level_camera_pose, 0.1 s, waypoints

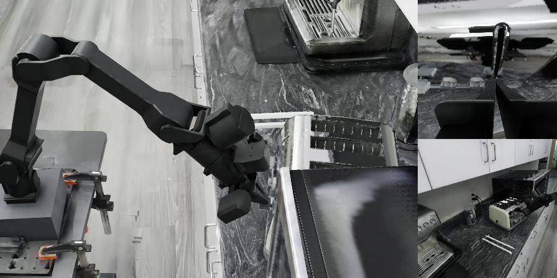R 104 761 658, 68 72 -11, -16 0 -99, 0. Camera 864, 0 68 74, 100 0 0
R526690415568572489484500401000

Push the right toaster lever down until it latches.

R526692414568572489485499401001
